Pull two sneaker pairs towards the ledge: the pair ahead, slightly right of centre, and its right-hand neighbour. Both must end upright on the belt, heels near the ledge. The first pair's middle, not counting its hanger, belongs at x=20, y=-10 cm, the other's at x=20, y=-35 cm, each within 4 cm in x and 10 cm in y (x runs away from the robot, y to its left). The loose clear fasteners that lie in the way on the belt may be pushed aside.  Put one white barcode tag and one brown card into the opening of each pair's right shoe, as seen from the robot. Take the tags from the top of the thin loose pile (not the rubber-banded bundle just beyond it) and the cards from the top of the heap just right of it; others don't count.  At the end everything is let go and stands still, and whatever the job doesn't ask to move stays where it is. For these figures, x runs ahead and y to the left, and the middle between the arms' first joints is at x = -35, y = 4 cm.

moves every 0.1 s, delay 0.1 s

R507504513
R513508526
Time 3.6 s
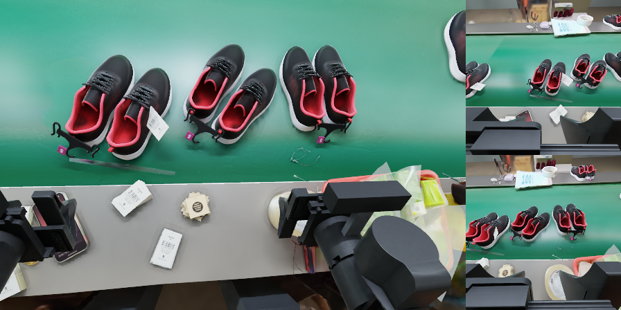C576 R547609254497567574600501503075 L442608252497566575600502503073

R518512537500498500500
R514515531
R513517531498497500500
R512515533499496501500
R517515542499497501500
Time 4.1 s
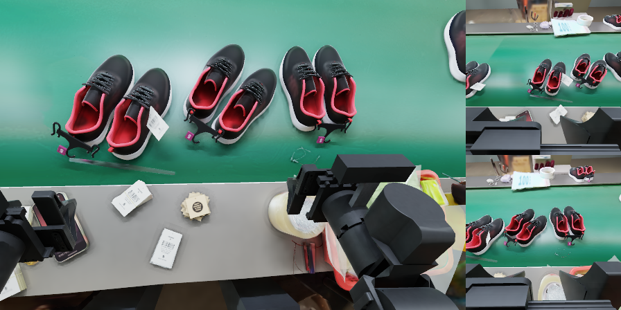C576 R552612264497567574600501503075 L442608252497566575600502503073

R514515532
R513517530499497500500
R514517531499496500500
R520518538499497501500
R516517529498498501500
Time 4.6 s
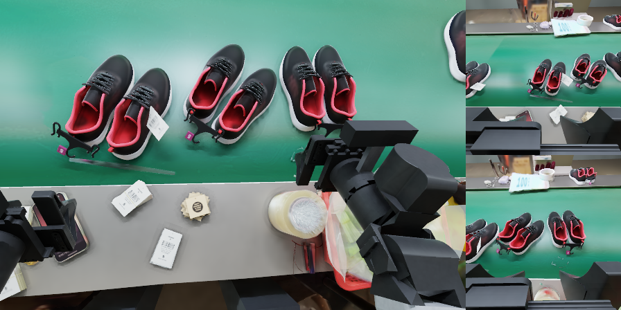C576 R559615277496566575600501504075 L442608252497566575600502503073

R517521526498497501500
R517522527497496501500
R523523534498497500500
R528528534497497500500
R529531531496497500500
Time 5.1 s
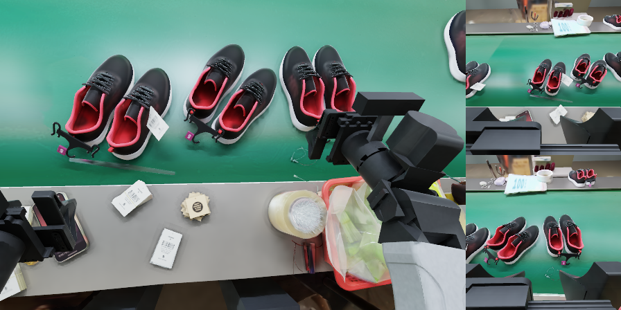C576 R567618289495566575600501505075 L442608252497566575600502503073

R529531529496497501500
R530532527496497501492
R531534524496497501492
R529535521495497501500
R521531513495497501500
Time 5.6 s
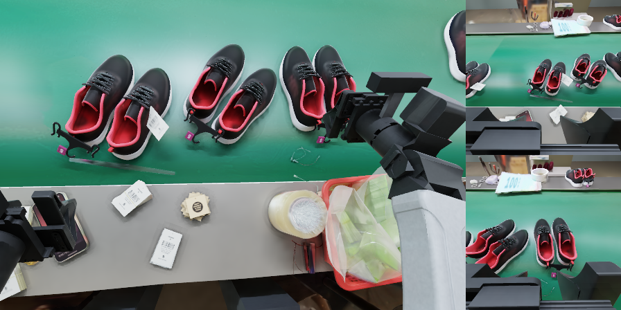C576 R580625301496566575600500506066 L442608252497566575600502503073

R517530509494497502495
R513529506494497502500
R513529506494497502500
R512533501492498503500
R511534499491498503500
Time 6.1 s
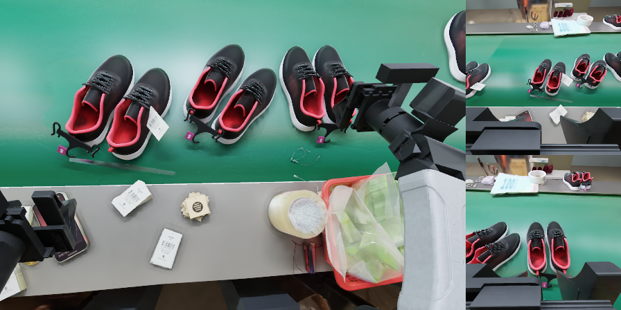C576 R588627308495564577600497508062 L442608252497566575600502503073

R508533497491498503500
R506532496491498503500
R505532495491499504500
R505532495491499504500
R506532495491499504500
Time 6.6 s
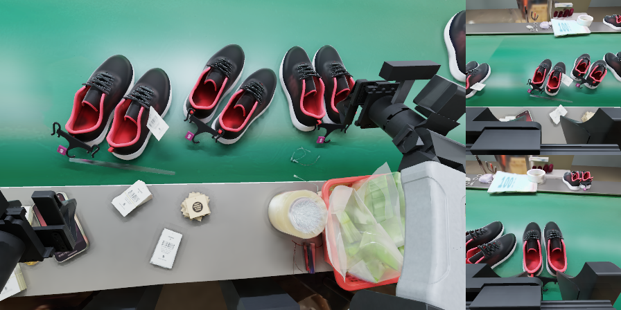C576 R591629310495564576600497509062 L442608252497566575600502503073

R504531493491499504500
R502530492491499504500
R499529491491499504500
R499529492492499504500
R499529492492499504500
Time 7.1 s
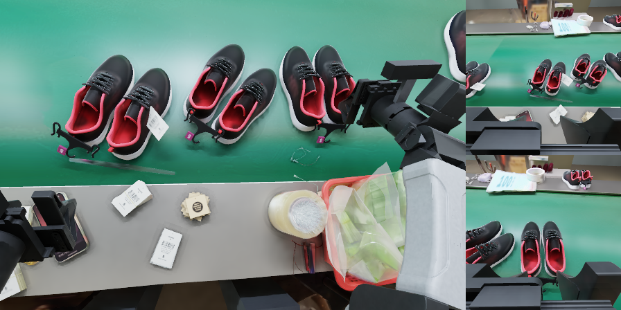C576 R593630311495565576600497509062 L442608252497566575600502503073

R499529492492500504500
R499527492492500503500
R499519493494500503500
R499509495497500501500
R500501498
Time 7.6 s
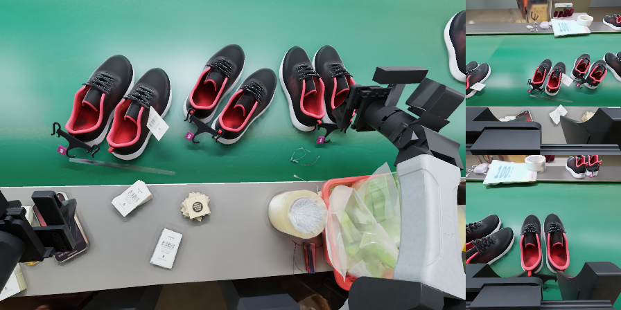C576 R592637309493570571600501510062 L442608252497566575600502503073

hold
hold
hold
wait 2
R500497501
R501495501
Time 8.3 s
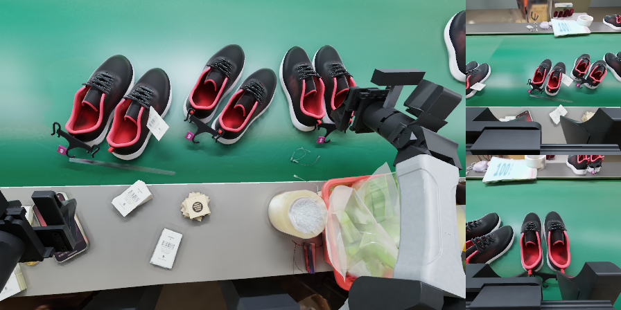C576 R592639308492571570599502510062 L442608252497566575600502503073

R501495502
R501494502
R501494502
R501494502
R501494502
R500494501
R500495501
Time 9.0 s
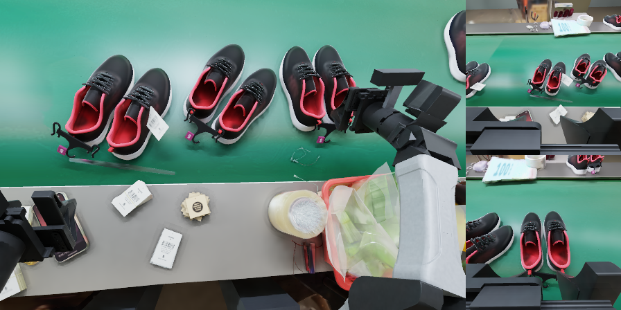C576 R592639308492571570599501510062 L442608252497566575600502503073

R500495501
R500495500
R500496500
R501505512
R502515523501500500500
R502521530
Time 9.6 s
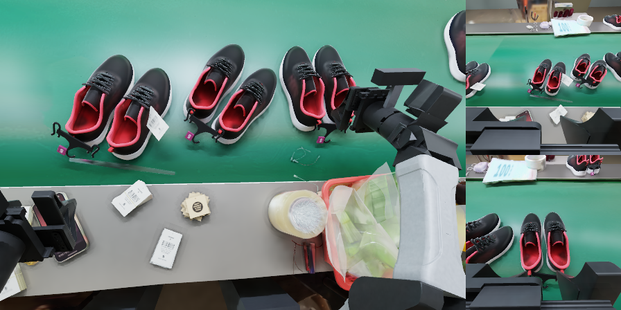C576 R593637309492569572600500510062 L442608252497566575600502503073

R502538534500500501500
R499553530496500503500
R496552522495500503500
R493546518495500503500
R490538515496500503500
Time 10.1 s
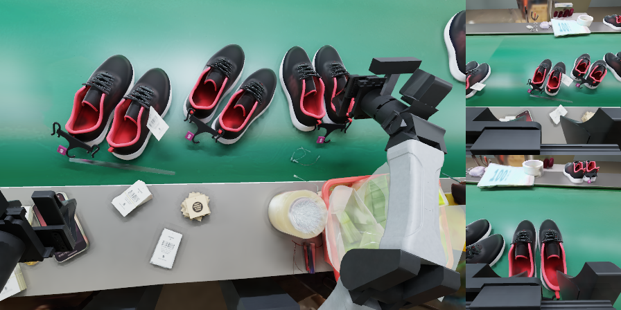C576 R596642319494566575599498510062 L442608252497566575600502503073

R491528514497501502500
R491531512496501502500
R491535511495501503500
R492539510495501503500
R492539505494501503500
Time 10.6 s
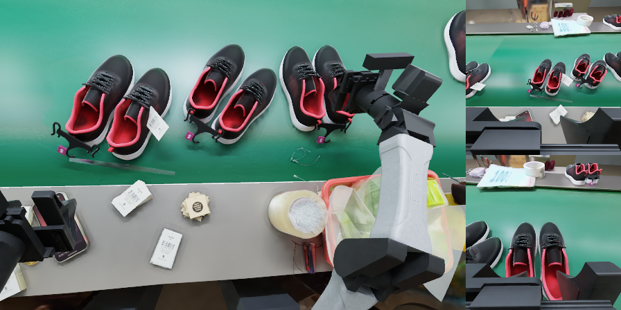C576 R596645325493564576599498511062 L442608252497566575600502503073

R491539502493501504500
R491537504494501503500
R491537506494501503500
R490538506494501503500
R490538505494501503500
